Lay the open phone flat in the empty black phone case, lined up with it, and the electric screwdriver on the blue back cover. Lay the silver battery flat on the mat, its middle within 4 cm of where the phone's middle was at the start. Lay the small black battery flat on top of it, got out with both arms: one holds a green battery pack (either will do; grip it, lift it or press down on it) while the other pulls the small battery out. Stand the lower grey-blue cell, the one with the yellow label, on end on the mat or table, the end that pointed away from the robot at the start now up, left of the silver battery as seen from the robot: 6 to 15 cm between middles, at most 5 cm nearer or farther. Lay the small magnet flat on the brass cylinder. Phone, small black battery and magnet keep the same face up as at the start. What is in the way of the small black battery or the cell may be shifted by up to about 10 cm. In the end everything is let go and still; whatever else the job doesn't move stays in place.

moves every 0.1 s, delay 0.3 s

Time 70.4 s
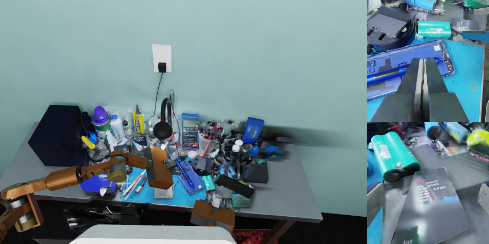C547 R538737359526547584595501470066e590716254 L496713374572567517522501402000e365679332

R500504500 L465494498500503501500
R500504500 L465494498500504501500
R500503500 L466494498500504501500
Re504500509 L466494498499503501500
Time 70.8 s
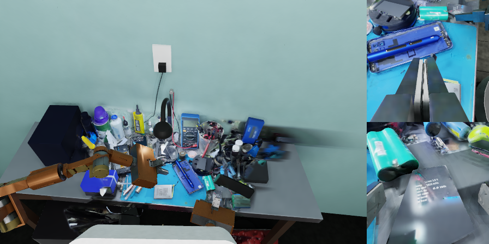C547 R538738359526546585595501470066e591716256 L481710373572568513517501401000e353676330

Re505500510 L468495498499503501500
L480497499e486498492
L484497499e490500492
L484497498500502500500
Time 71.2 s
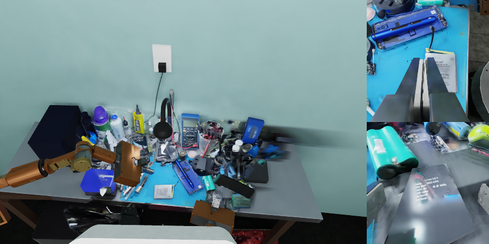C547 R538738360527546585595500470066e592716258 L468708372571569509511501401000e342672328

L484498498
Re503500508 L487497499
Re503500509 L490498499500501501500
L492498500
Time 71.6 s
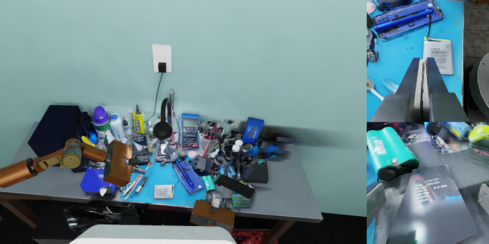C547 R538738360527546585595500470066e593716259 L461707371571570507509500400000e337671326

L494498500
L495499500
L495499499500501500500
L495498499
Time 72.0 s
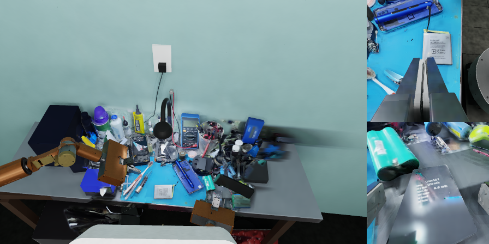C547 R538738360527545585595501470066e594716261 L457707371571570506509500400000e334669325

Re503500508 L495498500
Re503500509 L497499500
hold
hold
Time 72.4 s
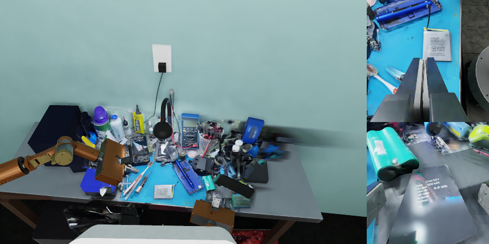C547 R538738360527545585595500470066e594716261 L455706371571571506508500400000e333668324

hold
hold
R500500500500501500464
R500500500500501500464
R499500500500500501482
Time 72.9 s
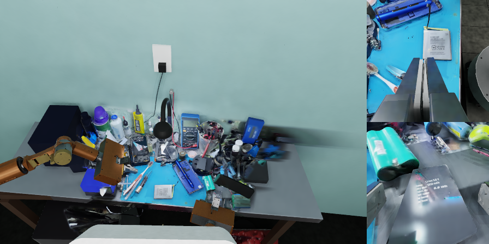C547 R538738360527546585595500470066e595716263 L455706371571571506508500400000e332668324

R500500500500500500488
R500500500500500500488
R500500500500500500488
hold
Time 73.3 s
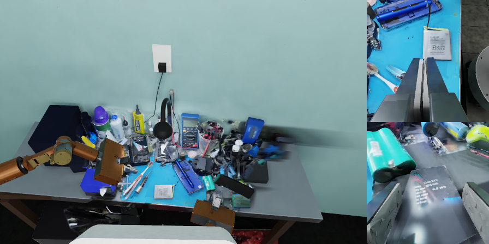C547 R539738360527545585595500469042e595716263 L455706371571571506508500400000e332668324

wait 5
R500496496
R501491492
R497485489
R492481489
R480484491500497500490
R470487494500495500490
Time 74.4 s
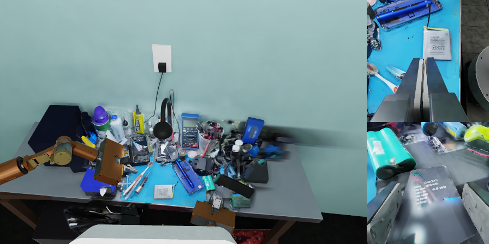C547 R539736357527547584595500469042e594716262 L455706371571571506508500400000e332668324

R477491496500496500490
R475495498501496500490e490499512
R468497499501494499490e488498515
R468496500500493499490
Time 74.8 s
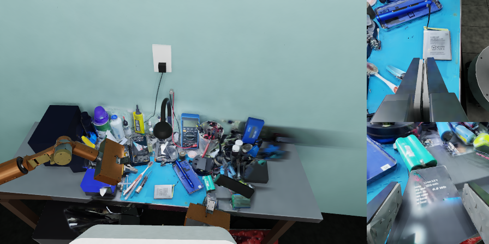C547 R528731353522547585597502474042e589716262 L455706371571571506508500400000e332668324

R468497499500493500490
R465497499501493500490
R467497499501494499490
R467497499500494499490e484496516
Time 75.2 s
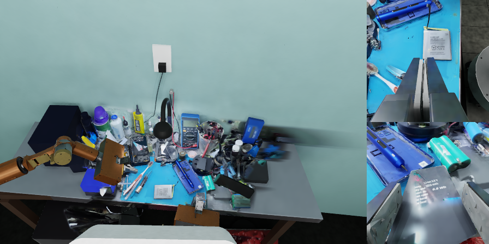C547 R516730353515546587598501482042e583715266 L455706371571571506508500400000e332668324

R465497499500493500490e485495518
R467496501501494500490
R469498506500496500490
R472499510500497500490
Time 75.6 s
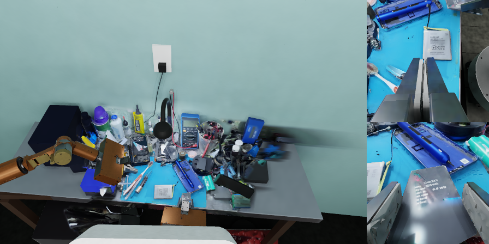C547 R502730353507546588600500492042e577714271 L455706371571571506508500400000e332668324

R476499511e485492521
R486499507501499499490e492494520
R490498508
R490500509
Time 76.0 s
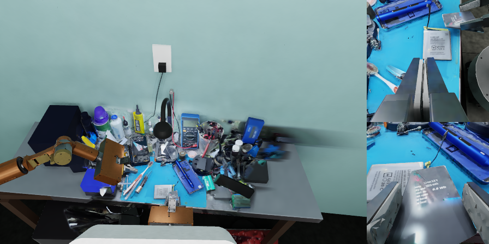C547 R490730356502546589600501497042e570711276 L455706371571571506508500400000e332668324

R491500509
R492499507e496494517
R494499506e497494519
R495498506
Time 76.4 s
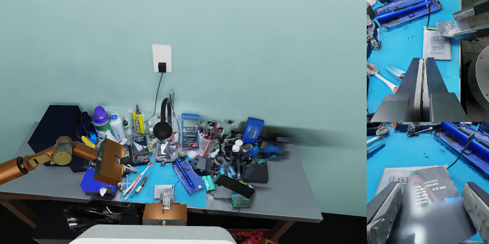C547 R486730359502546589600500498042e567709281 L455706371571571506508500400000e332668324

R497499505
R497499504
R496499503
R496499503e498496512
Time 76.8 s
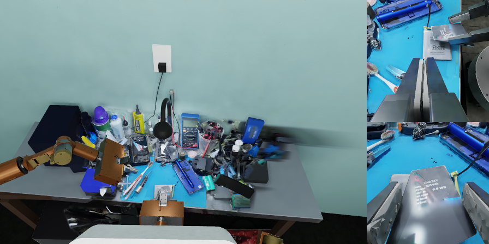C547 R484730361502546589600500497042e565707286 L455706371571571506508500400000e332668324

R498500503e500496513
R499499503
hold
hold
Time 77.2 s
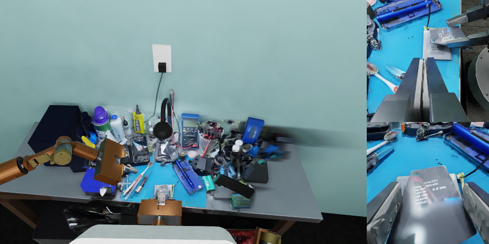C547 R481730362501546589600501498042e563706288 L455706371571571506508500400000e332668324

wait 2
R501502507
R501505512
R501505510
R501505508
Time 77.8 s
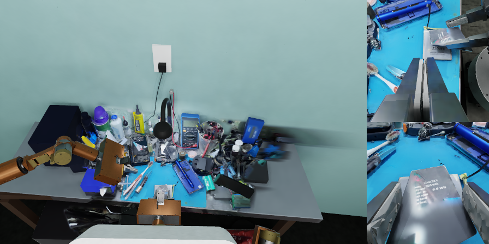C547 R481730363502546589600500498042e563705290 L455706371571571506508500400000e332668324

R501505508
R501504507
R501503505
R501503504
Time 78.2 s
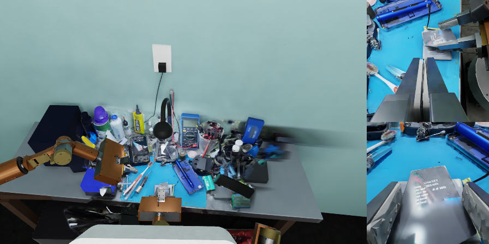C547 R481733367502546589600500498042e564705291 L455706371571571506508500400000e332668324

R501504502
R500504501
R500505500
R500505500
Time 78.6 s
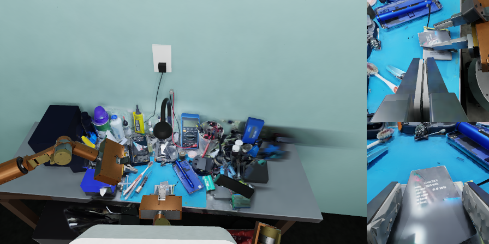C547 R482734368502546589600500498042e564705292 L455706371571571506508500400000e332668324

R500502500
hold
hold
hold
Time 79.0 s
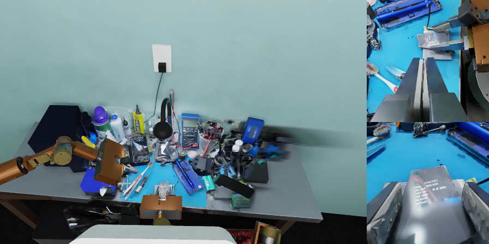C547 R482736369502546589600500498042e564705292 L455706371571571506508500400000e332668324

R500500500500500500515
R500500500500500500515
R500500500500500500506
hold
hold
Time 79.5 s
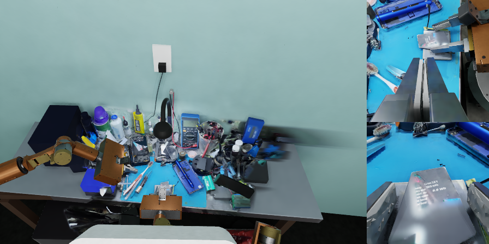C547 R482736369502546589600500498053e564705292 L455706371571571506508500400000e332668324

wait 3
R501491498
R502482496
R502479495
R502479495
R501488498
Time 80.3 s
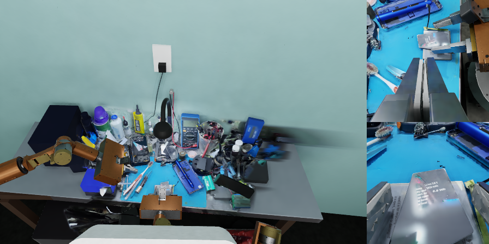C547 R482732368501546589600500498056e564705292 L455706371571571506508500400000e332668324

R501497500
hold
hold
hold
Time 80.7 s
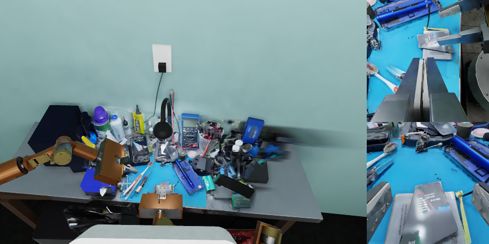C547 R482727366501546589600501498056e564705292 L455706371571571506508500400000e332668324

hold
R519487501493500500471
R539474502487499500471
R547469503485500501489
R547469502485501501500
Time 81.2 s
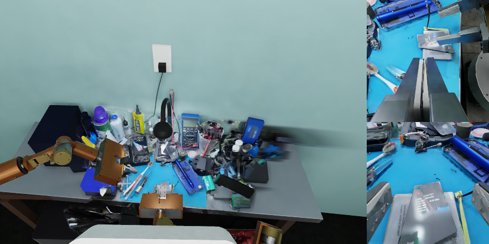C547 R485726366501550586600500499038e567705294 L455706371571571506508500400000e332668324

R547469503485500500500
R547470504485500500500
R541477506487500503500
R534485507489500505500
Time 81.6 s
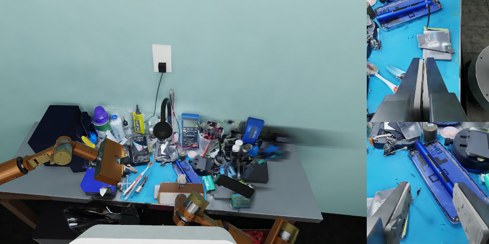C547 R505712367501568573600500499028e576705299 L455706371571571506508500400000e332668324

R533488508490501504500
R520493505494501502500
R520495506494500504500
R528495508491500506500
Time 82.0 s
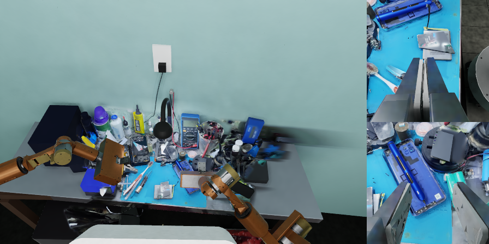C547 R521705369498580560600504498028e582703304 L455706371571571506508500400000e332668324

R534495511489501507500
R521497507493500504500e506499501
R521497507494501504500e505499501
R527496508491501506500
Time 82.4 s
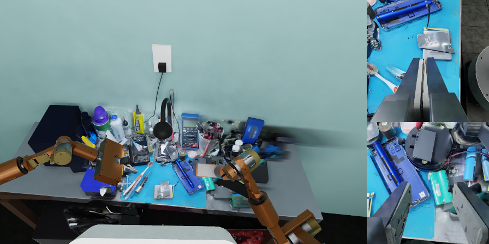C547 R532702373491586550599512497028e587702307 L455706371571571506508500400000e332668324

R533495510489501507500
R521497507494500504500
R521501506494500505500
R528505507490500508500
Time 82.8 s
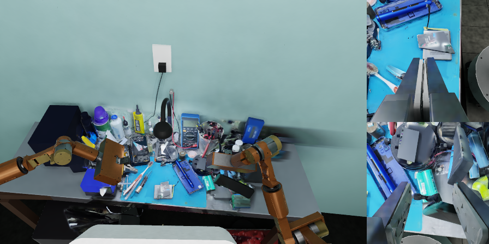C547 R543701375485591539598519494028e591701309 L455706371571571506508500400000e332668324

R530506508490501507500
R525514506492501509500
R524522504492502511500
R521522502493502510500
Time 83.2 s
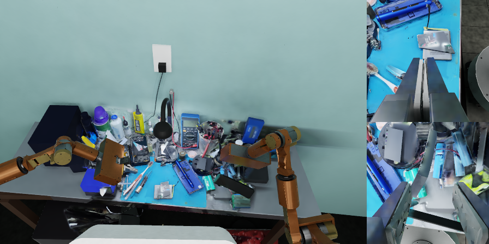C547 R553702379476593529596527491028e597700309 L455706371571571506508500400000e332668324

R517523502493502510500
R515525501493502510500
R514524500494501509500
R509515500497500506500
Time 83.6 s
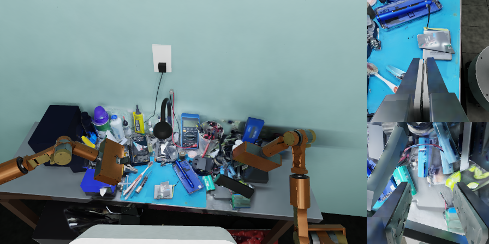C547 R560710379464591521591539487028e602702306 L455706371571571506508500400000e332668324

R502513499499500503500
R497513499499500502500
R497513498499500502500
R498510499
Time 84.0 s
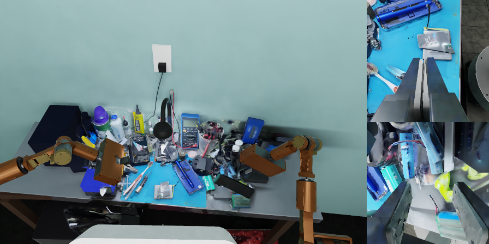C547 R565718380455588516586548483028e605704300 L455706371571571506508500400000e332668324

R499508499500500501500
R499507499
R499506499500500501500
R498505499
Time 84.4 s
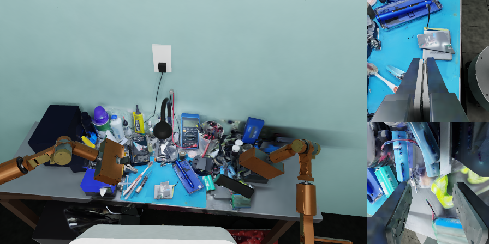C547 R565723380453587515586549483028e605705298 L455706371571571506508500400000e332668324

R499505499500500501500
R499505499
R499504499
hold
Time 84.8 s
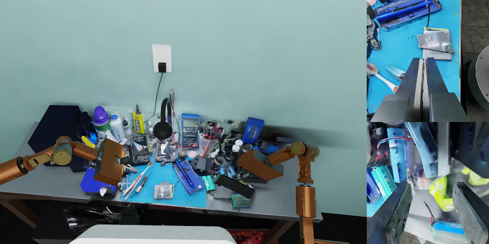C547 R564725379452586516585550483028e605706296 L455706371571571506508500400000e332668324

hold
hold
hold
R490509495495499505472
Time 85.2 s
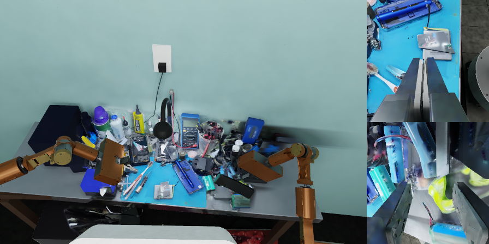C547 R564726379452586516585550483028e604706296 L455706371571571506508500400000e332668324

R479517489491498509472
R476519487491498510491
R478519489492499509500
R485518494495499504500
R489516498
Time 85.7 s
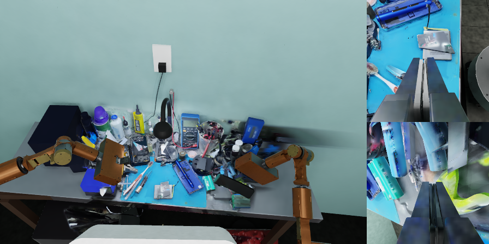C547 R557732376443582506580557480000e602707295 L455706371571571506508500400000e332668324

R502510501502500494500
R513505501505499488500
R520502503505499489500
R523501504503500491500
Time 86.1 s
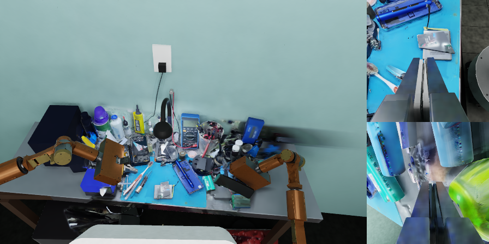C547 R553738374442581503579558479000e600707293 L455706371571571506508500400000e332668324

R524501504502500492500
R523501504503500493500
R507494502501498498500
R490488500498497503500
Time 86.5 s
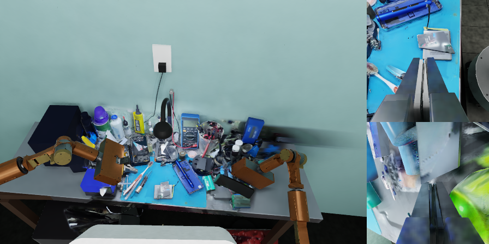C547 R561739375454588507587547482000e603707294 L455706371571571506508500400000e332668324

R480483500497496507500
R475481500496495508500
R484488500497497505500
R495496501
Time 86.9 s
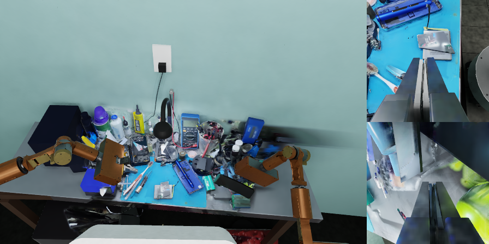C547 R561735376453588505587547485000e604706296 L455706371571571506508500400000e332668324

hold
hold
hold
R499502507499500503500
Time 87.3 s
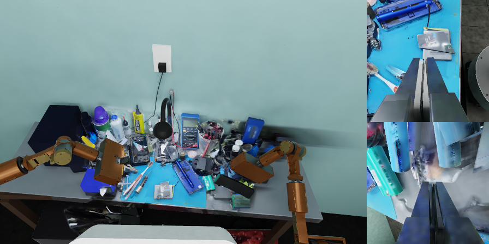C547 R556732376448586501585551486000e602705300 L455706371571571506508500400000e332668324

R497504515497501506500
R496506511498501504500
R495507504
R497507500
R499506500
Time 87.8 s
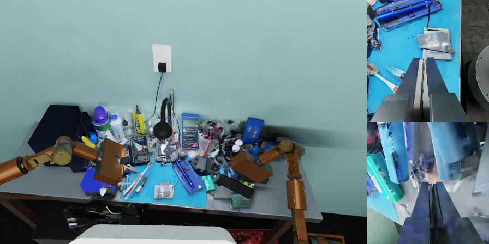C547 R555734380444583499582555484000e601704301 L455706371571571506508500400000e332668324

R500505500
R500505500
R501503495500500499500
R502502491499500497500
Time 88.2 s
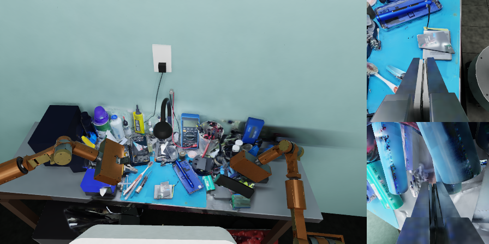C547 R555735380443582500581556484000e601704301 L455706371571571506508500400000e332668324

R503502490499500496500
R503502489499499496500
R503502489499499496500
R503502489499500496500
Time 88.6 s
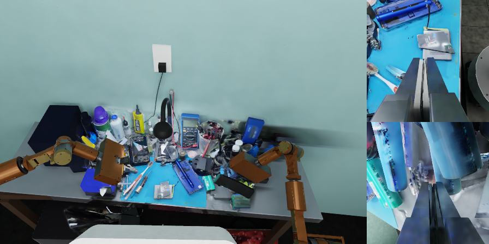C547 R555735378446584500583554485000e601705300 L455706371571571506508500400000e332668324

R503502489499500496500
R502501490500500496500
R502500494
R501500498
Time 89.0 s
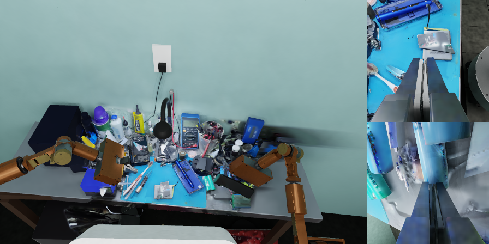C547 R556736373450587498586549485000e601706298 L455706371571571506508500400000e332668324

R503495498
R506490497
R507488497
R507487496
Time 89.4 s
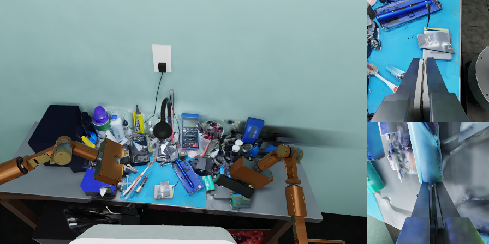C547 R557736371453588498587547485000e602706297 L455706371571571506508500400000e332668324

R505492498
R502498500
hold
hold
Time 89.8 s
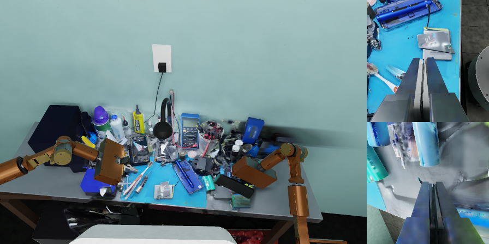C547 R559732370453588498587546485000e603706297 L455706371571571506508500400000e332668324

R500500500500500500526
R500500500500500500526
R500500500500500500513
hold
hold
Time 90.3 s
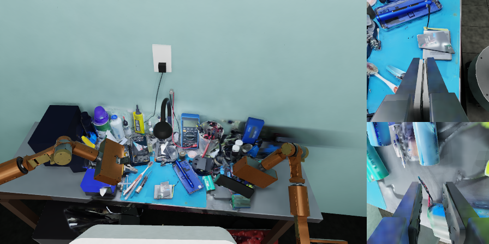C547 R559732370453588498587546485019e603706297 L455706371571571506508500400000e332668324

hold
R498505507503497501500
R497508513506494502500
R498506510505496502500
R498506507504497501500
R497507507503497501500
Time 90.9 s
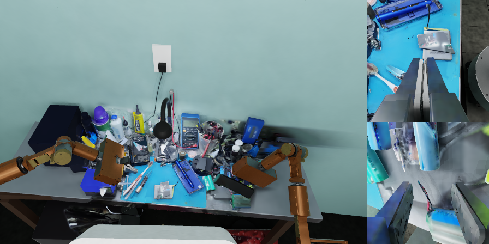C547 R559734372452588499587548490026e603706297 L455706371571571506508500400000e332668324

R497507507503498501500
R499504504
R498504501
R498505500
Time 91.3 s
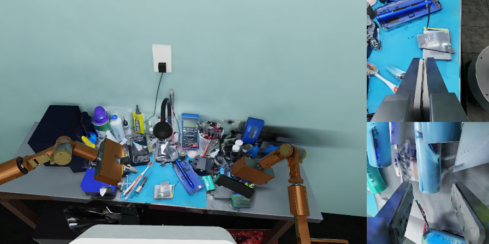C547 R558736375450587502587550496026e604706297 L455706371571571506508500400000e332668324

R498504500
R497504500
R498504500
R499503500
